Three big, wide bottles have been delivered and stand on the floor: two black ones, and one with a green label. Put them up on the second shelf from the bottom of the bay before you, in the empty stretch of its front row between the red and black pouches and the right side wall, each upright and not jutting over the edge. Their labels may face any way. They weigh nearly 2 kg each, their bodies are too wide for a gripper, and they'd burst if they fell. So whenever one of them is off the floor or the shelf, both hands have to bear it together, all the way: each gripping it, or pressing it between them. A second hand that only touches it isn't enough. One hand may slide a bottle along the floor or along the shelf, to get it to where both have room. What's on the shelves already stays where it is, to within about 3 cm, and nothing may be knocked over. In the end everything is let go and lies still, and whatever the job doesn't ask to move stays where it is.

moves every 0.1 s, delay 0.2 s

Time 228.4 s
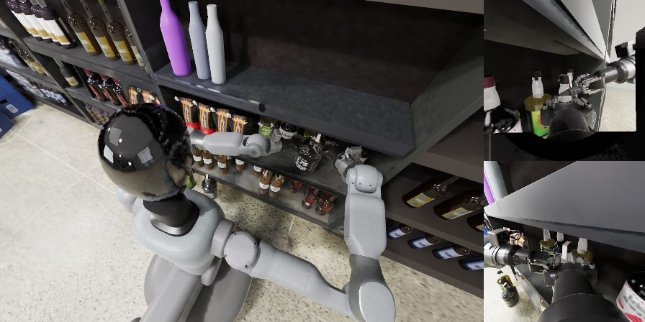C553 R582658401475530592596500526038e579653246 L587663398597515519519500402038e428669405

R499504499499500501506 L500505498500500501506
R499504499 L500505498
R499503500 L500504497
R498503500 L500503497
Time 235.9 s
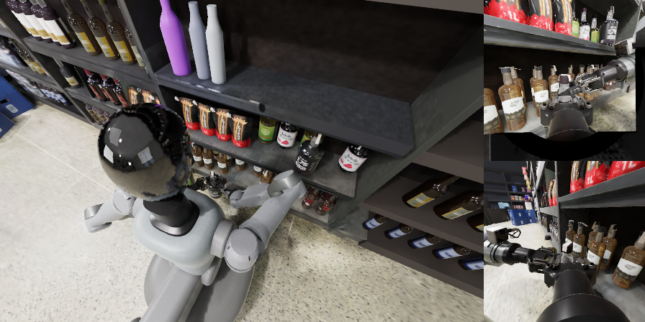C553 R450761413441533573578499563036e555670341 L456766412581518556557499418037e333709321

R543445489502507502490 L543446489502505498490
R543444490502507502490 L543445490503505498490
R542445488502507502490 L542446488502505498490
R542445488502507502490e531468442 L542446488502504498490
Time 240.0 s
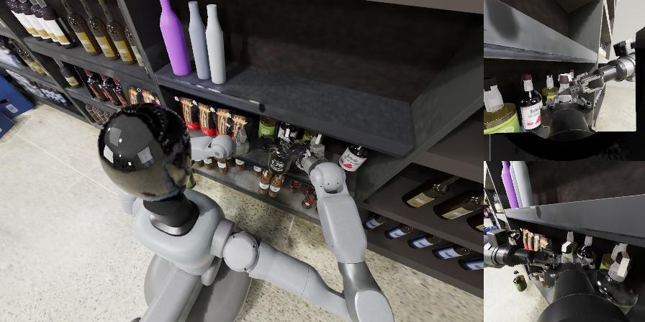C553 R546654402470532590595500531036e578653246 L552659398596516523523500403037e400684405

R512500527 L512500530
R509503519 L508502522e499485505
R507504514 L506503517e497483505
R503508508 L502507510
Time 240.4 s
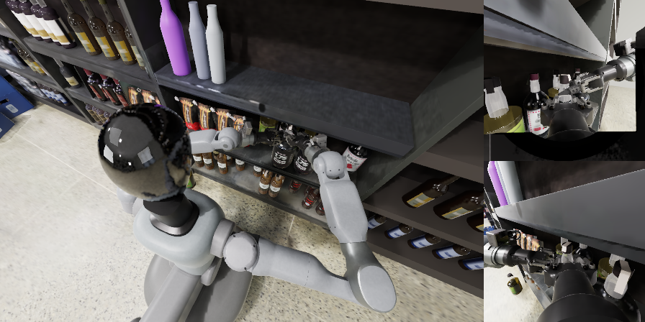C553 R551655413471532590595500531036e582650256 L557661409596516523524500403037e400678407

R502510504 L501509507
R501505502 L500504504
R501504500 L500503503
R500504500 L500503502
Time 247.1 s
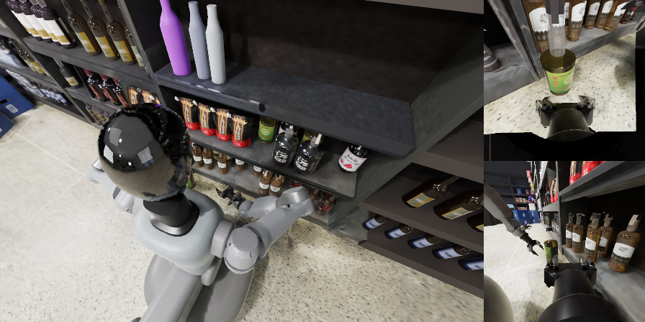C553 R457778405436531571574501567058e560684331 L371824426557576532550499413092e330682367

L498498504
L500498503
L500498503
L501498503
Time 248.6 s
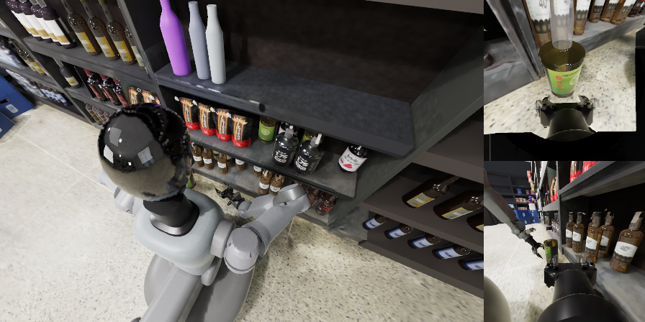C553 R456780405436531570574500567058e557685334 L377831433556577532550500413092e337691369

L530497503
L536496493
L547493486
L556492481499502496500
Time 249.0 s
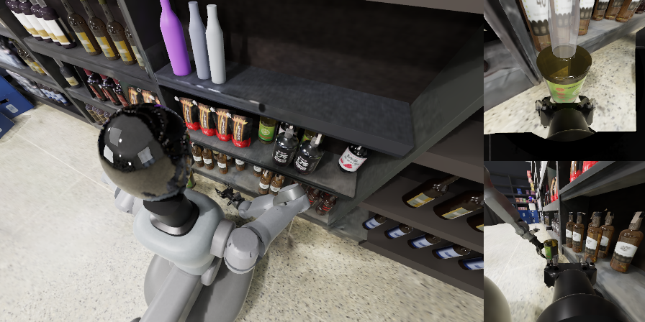C553 R456780405436531570574500567058e557685334 L383832437553578533551502414093e338692371

L555492479499502496500e497501495
L551492480499501497500e497502494
L549493479
L550493478
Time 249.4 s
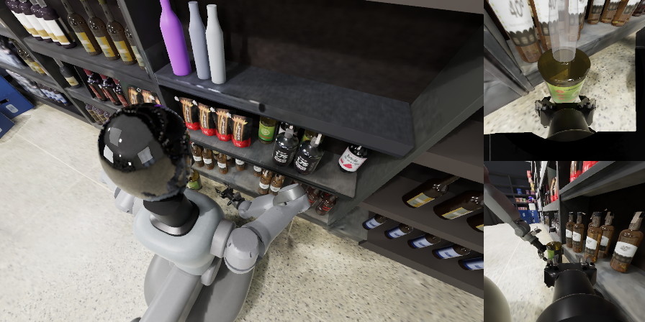C553 R456780405436531570574500567058e557685334 L399830432553578534551502414094e337691371

L552494477499502497500
L553494477499502497500
L553493477499502497500
L553492476499502498500
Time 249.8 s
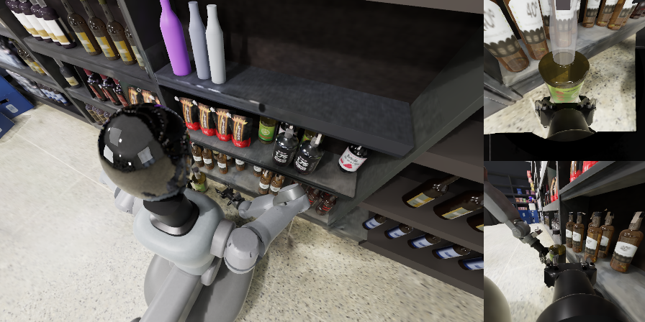C553 R456780405436531570574500567058e557685334 L412829427553578534552503415095e338692370

L552492476499502498500
L552492477499502497500e508515496
L548492479499502497500e507515495
L543493481499501497500
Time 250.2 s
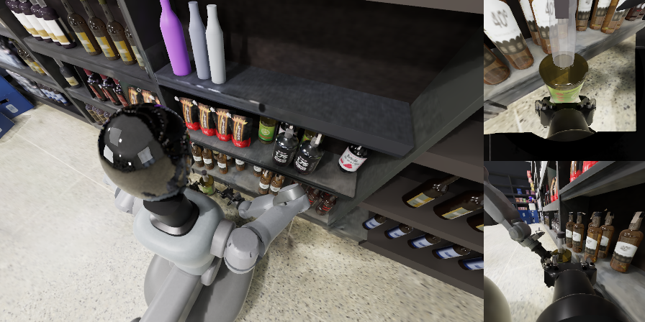C553 R456780405436531570574500567058e557685334 L428827421553578534551503414095e340695371

L517487480
L494481478
L474471475501500496500
L465465473503499494500
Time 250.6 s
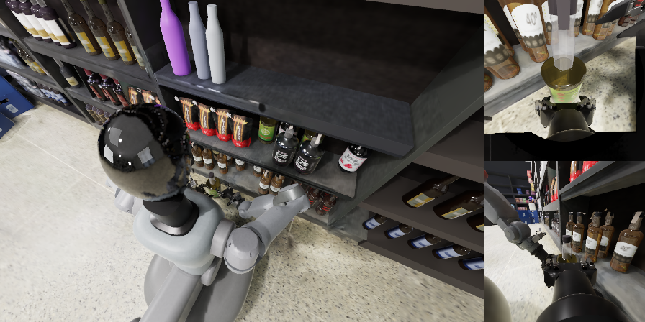C553 R456780405436531570574500567058e557685334 L437823415555577533550501414094e340696369

L478466479506498489492
L497469488509497484492
L505472492511496482486
L501475494511496483490
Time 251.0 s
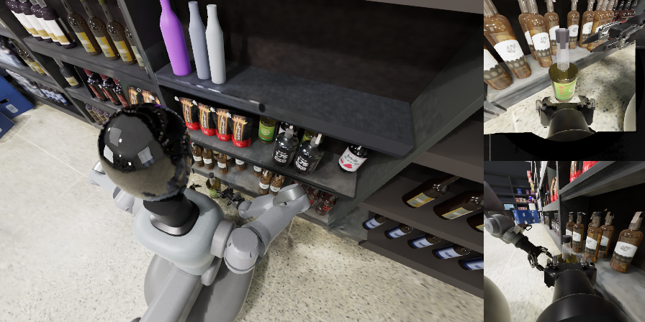C553 R456780405436531570574500567058e557685334 L428809409564566541553502415089e330685365

L501477496511496484485
L502477498511495483490e499519480
L501480498510496485487e500522477
L499482499509496487492
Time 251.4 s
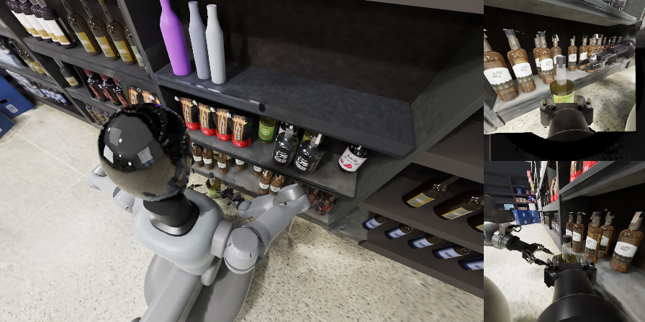C553 R456780405436531570574500567058e557685334 L431796408575539553557502418073e329689359

L498486502507496490492
L496490502505496492495e499529430
L493496504503497496500
L494500505
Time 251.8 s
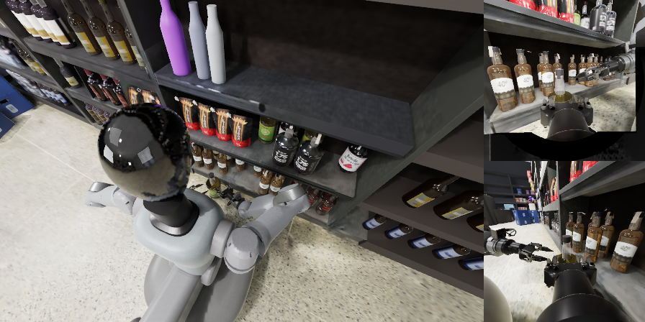C553 R456780405436531570574500567058e557685334 L433789406579518559560500420062e329699343

L497501501
hold
hold
hold
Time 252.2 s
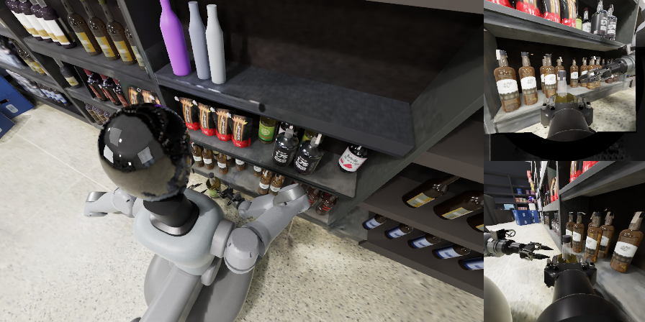C553 R456780405436531570574500567058e557685335 L432788407578515561562500421060e329703334

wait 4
R492503509 L507501508
R485506517 L514503516
R477508523 L520503523
R476508526 L521505524e516521492
R476508525 L521505523e518523488
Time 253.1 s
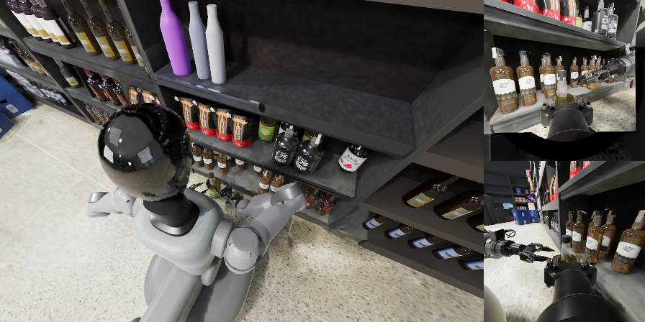C553 R453782410437531571575500567058e553686337 L436789411578515561561500421060e331705334

R477509521 L519504523
R480509516 L517503520
R482507514 L516503516
R490505507500499499460 L509503508499500501460e509509496
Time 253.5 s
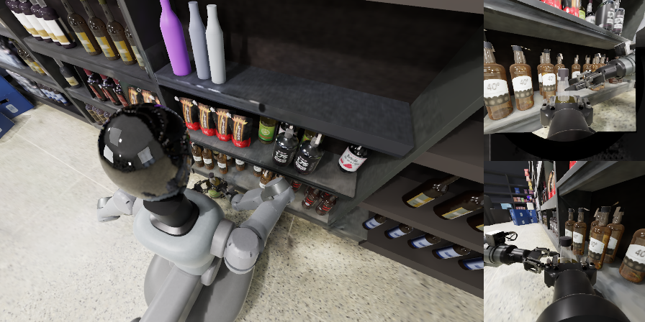C553 R445785420437531571575500566058e542688345 L444791419578515561562500421060e338713332

R495502501500499499460 L503502503499500501460e504505493
R499501498500500500460 L499499502500499500460
R500501499500500500461 L501499500500500500460
R500501499500500500461 L501499500500500500460
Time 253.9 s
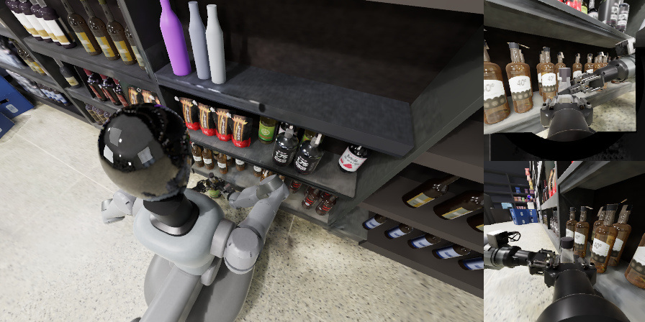C553 R441786422436531571574500567041e537688348 L447792422578516561562500421041e341716332

R500501499500500500461 L501499500500500500460
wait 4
R500492499 L500490500
R500482499 L500481500
R504467499e523483493 L504466499
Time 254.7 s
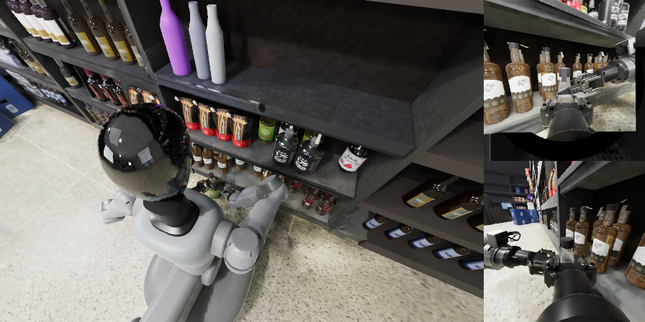C553 R441786422436531571574500567041e538688348 L447792422577517561562500421040e340716332

R508454502501501501490e530478490 L509453503502501498490e486486494
R519443500501505502490 L519443500503503497490e486486494
R526439496502506502490 L526438495503504497490
R530437492502506502490 L531437492502504498490
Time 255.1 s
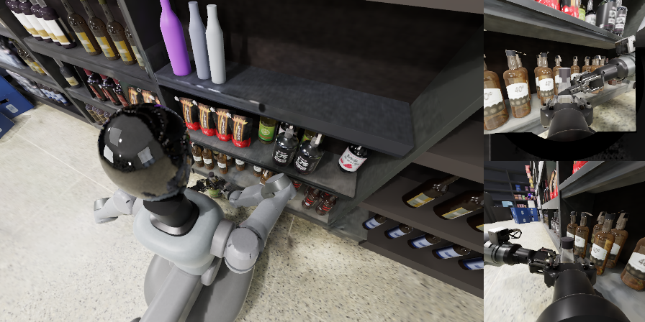C553 R444774419438534571575499566041e547679345 L450780418579519558559500419040e334710331

R532437491501506502490e538461475 L532437490502505498490
R532437490501507502490e538461470 L532436489502505498490
R532436490502507502490 L532435490502505498490
R531435491502506502490 L532434491502505497490
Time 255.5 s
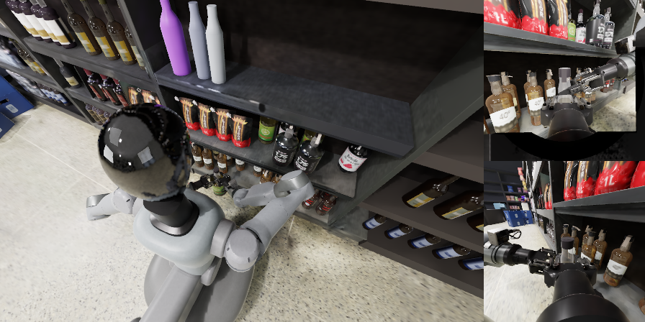C553 R455756414443534575579500561041e559665339 L461762413583519553554500416040e330705332

R532435490502506502490 L532435491502505497490e500498507
R532436489502506502490 L532435490502505497490e503502507
R531436489502507502490e527467447 L531435490502505497490
R530435490503506501490e524471442 L530434491502504498490
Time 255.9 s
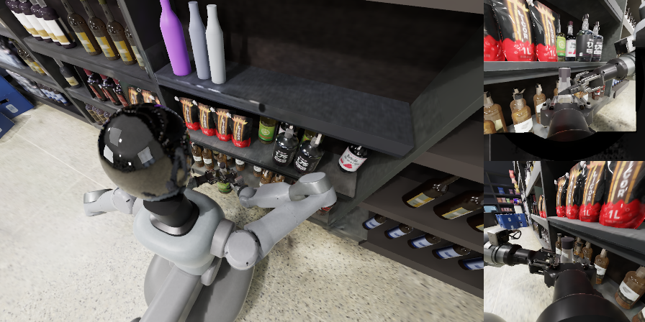C553 R469732408449534579584500554041e572648322 L475738406587519545546499411040e329702337

R530433490503506502490 L530433492503504498490
R530432491503506502490 L530432492503504497490
R530433490503506502490 L530433491502504497490
R529434490503505501490 L529433491502504497490e530525524
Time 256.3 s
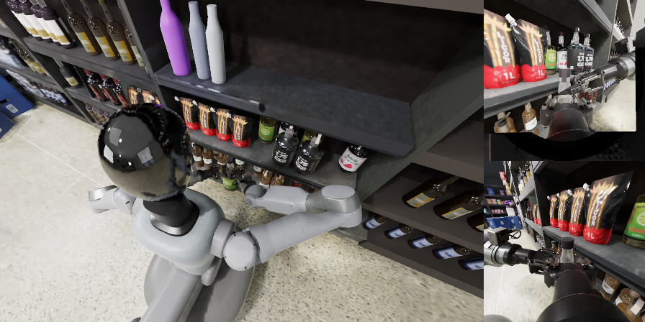C553 R480713404455534583588500548041e579638303 L486719401590519539540499408040e332705342

R529433489503505501490 L529432491503504497490e536525531
R529433489504505501490 L529432492503504497490
R529432489504506502490 L529432492503503497490
R528432490504505502490 L527432493503503496490e540490566
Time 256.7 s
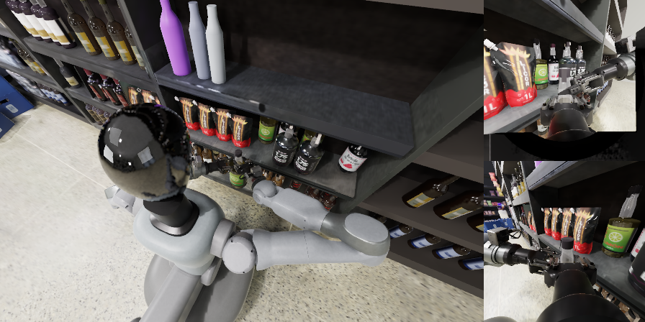C553 R492692399461535585591500541041e582633276 L498698395593520532533498406040e344712353

R526431491505504501490 L526431493504503496490e529459583
R521436493505504501490 L521436496505502497490
R518441495504503501490 L518441499504502497490
R512451498503502500490 L513451502502501497490e520459543
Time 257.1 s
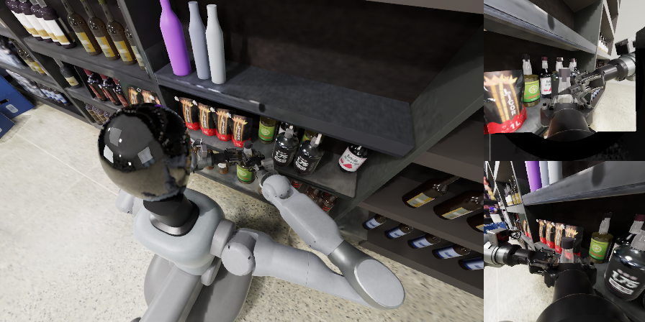C553 R503670394467534588594501535041e580639254 L508676391594519527528498404040e359708376

R508457501503501500490 L508456506503500498490e513462533
R503473502 L504472507502499498490
R500484502503500500490 L501483507502499497490
R499492501 L500491505501498497490
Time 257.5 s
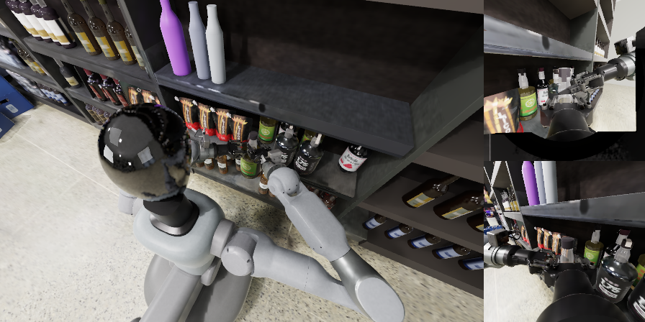C553 R507655393469533589595501532041e579641250 L513661389595519524525500403040e366695392

R499492501 L500491505
R499492501 L500490505
R499491501 L500490505
R499492500 L500491505
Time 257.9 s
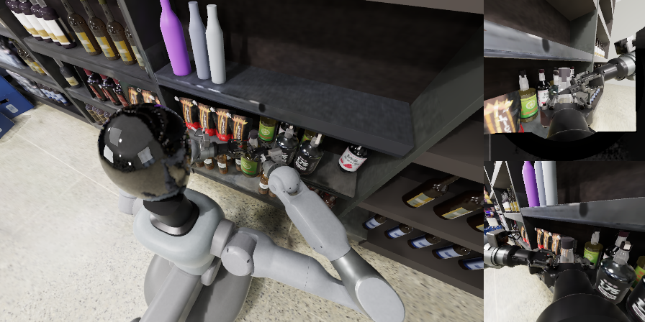C553 R508654393469533589595501532041e579641250 L513661390595518525525500403040e367694393

R499494500 L500493504
R499497500 L500496503
L500498503
L500499503
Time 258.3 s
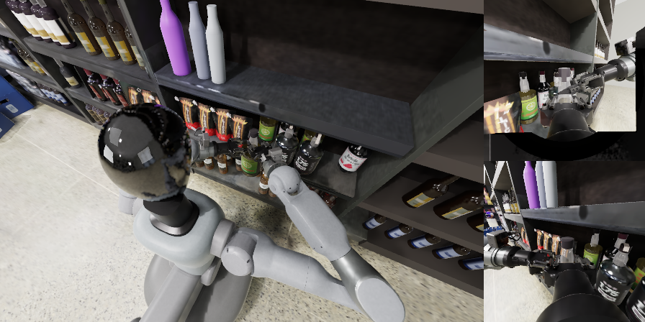C553 R508652394469531590595500532041e579641250 L513659390595516525526500403040e367694393

L500499502
L500499502
R503501508 L504500511
R508502517 L508501520
R513504528 L513504530e495481508
R516506534 L515506536e495477510
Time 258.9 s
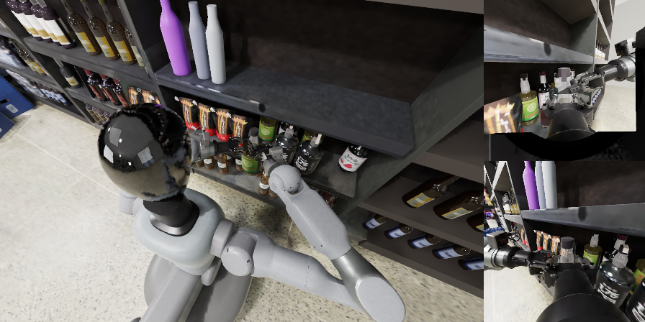C553 R509652396469530590595500532041e579639251 L514658392595515526526501403040e368694393

R517507538 L517507540
R519508540 L518507542
R519507539 L518507541e506484510
R518506538 L517506540e505479511
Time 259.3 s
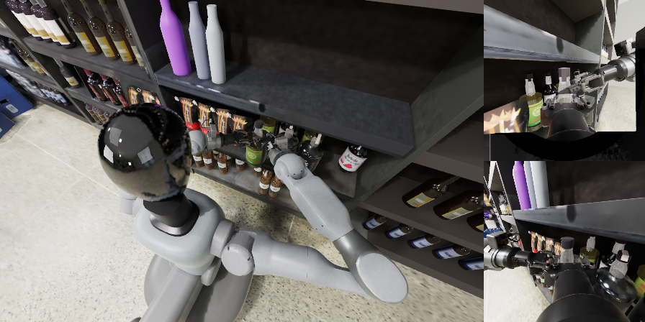C553 R516653411469530590595501532041e580630262 L521659408595515526526501403040e368687397

R514505532 L514505534
R512505526 L511505529
R509507519 L508507521
R506509514 L506509516e498484505
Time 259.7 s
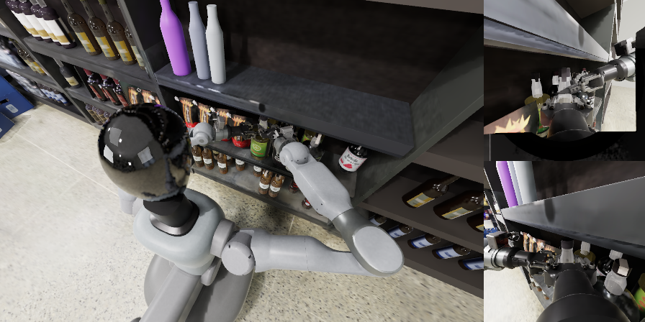C553 R521654423469531590595501532041e579625271 L527660419595515526526501403040e370682400

R504513508 L503512510e494483504
R501514504 L500514506
R500511501 L500511503
R500506500 L499505502
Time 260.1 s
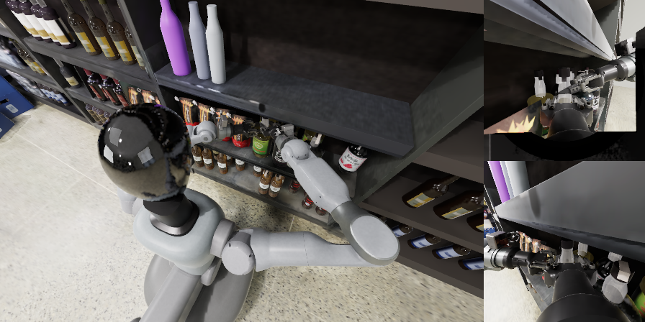C553 R524657428469531590595500532041e579623276 L529664424595515526526501404040e371679401

R499502500 L499502501
R499502500 L499502501
R499502500 L499502501
R500502499 L499502501
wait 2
R500504500 L499504501
R500507500 L499506501
R500509499 L500509501
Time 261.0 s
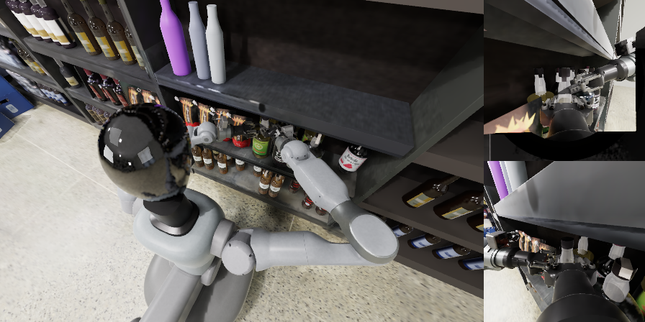C553 R524659428469531590595500532041e579624276 L529665425595515526526501404040e370679401

R500500500500500500490 L500500500500500500490
hold
hold
R500501501
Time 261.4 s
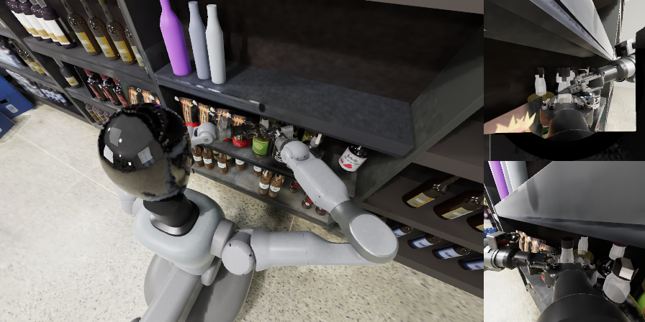C553 R524659429469530590595500532041e579624276 L529665425595514526527501404040e370679401

R500501502 L500501498
L500501498
L500501498
L500501497
L500501497
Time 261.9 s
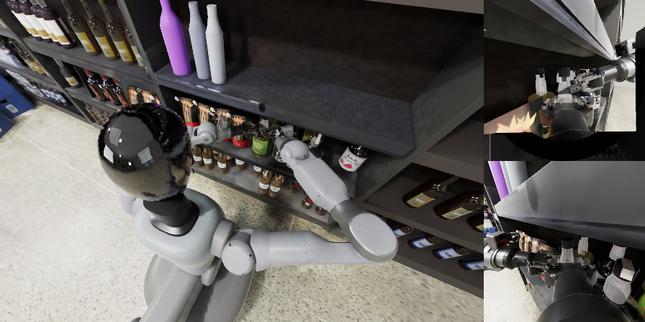C553 R523659429469530590595500533041e579623277 L529665425595515527527500404040e370679401

R501501500500500500519 L501501497500500500519
R501501500500500500519 L501501497500501500519
R501501500500500500517 L501501498500501500516
R502503500500500500506 L500510498499501502505
R502503500 L500510499
R502503500 L500507500
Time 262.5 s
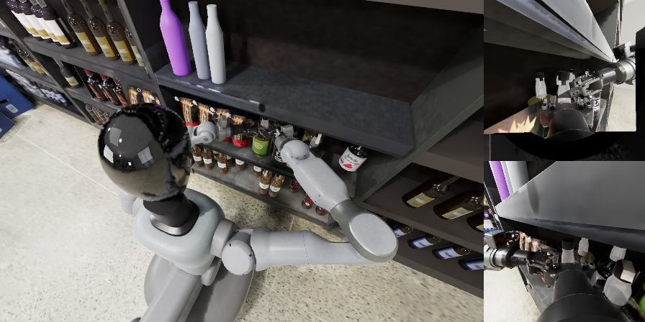C553 R523658429468529590594500533058e579624277 L529663425596513527527501404057e370679401

R501502500 L500505500
R506498487 L486501497
R511495473499501500500 L473498494
R509493458 L462496484500501501500
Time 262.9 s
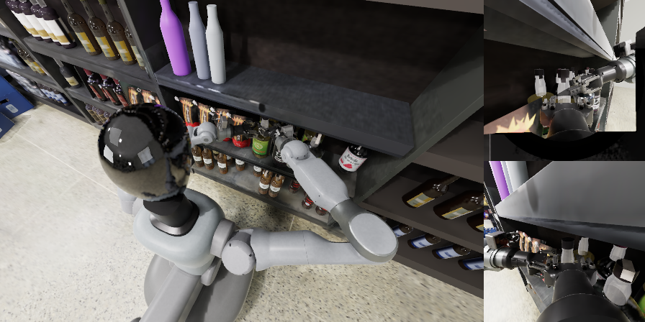C553 R524658428469530590594500533058e579625275 L528665425595514526527501404057e368679400

R504495450 L459498473
R496501447 L462502463
R490505447 L468506456
R487506455 L475506459
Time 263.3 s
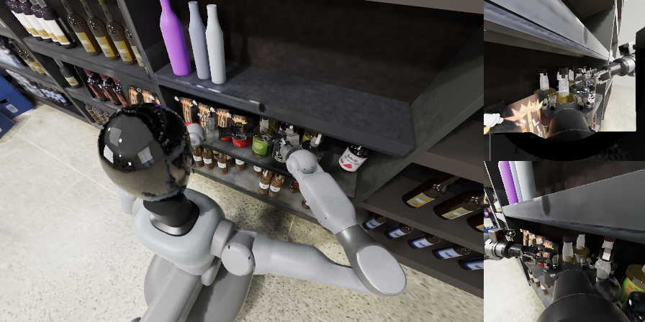C553 R527657412470531590595499532058e580634259 L513665419595516527527501404057e354676394

R489504464 L480504466
R494501481 L489501481
R498497494 L497500491
R500498500 L500498498
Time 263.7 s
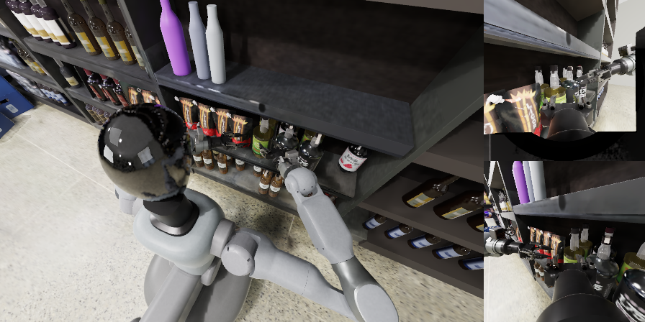C553 R523660396469531590595500532058e578650245 L504667406595516526526501403057e343673386

L500498499
hold
hold
hold
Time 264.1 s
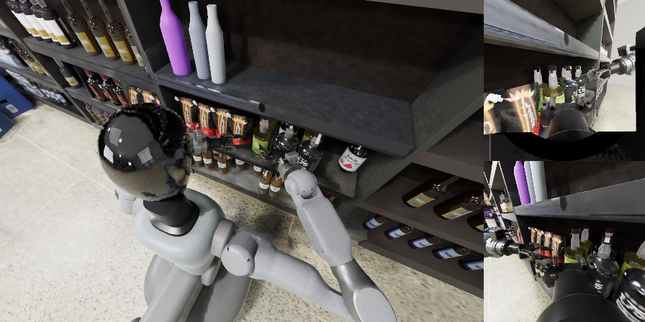C553 R523659396469530590595501532058e577651244 L503667405595516526526501403057e342673385

hold
hold
hold
hold
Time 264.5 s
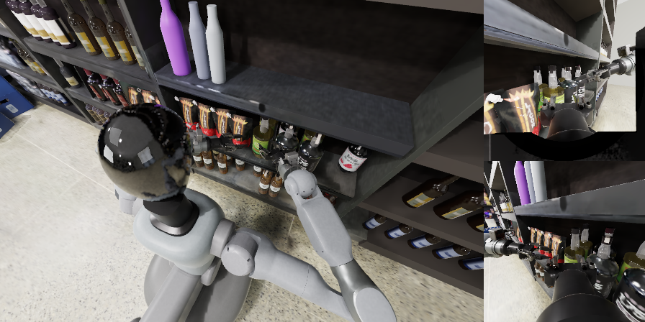C553 R523659396469530590595500532058e577651244 L503667405595516526526501403057e342673385

hold
hold
hold
hold
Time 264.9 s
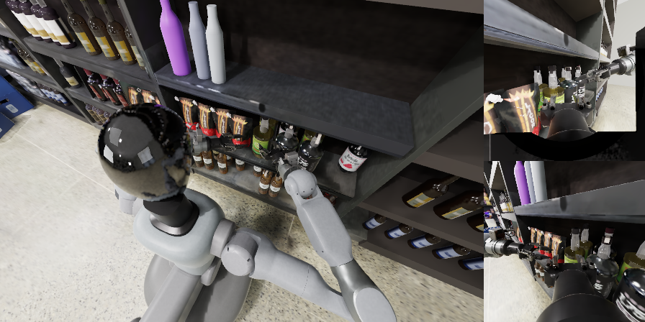C553 R523659396469530590595500532058e577651244 L503667405595516526526501403057e342673385

hold
hold
hold
hold
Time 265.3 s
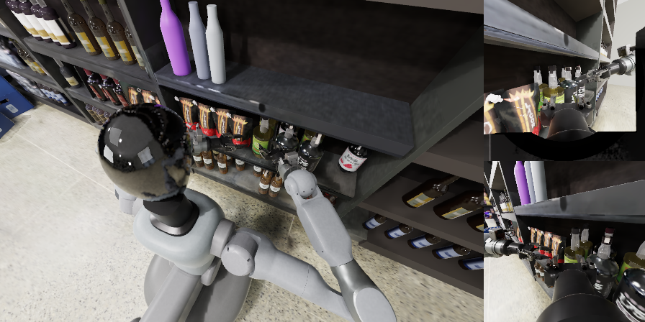C553 R523659396469530590595500532058e577651244 L503667405595516526526501403057e342673385

done
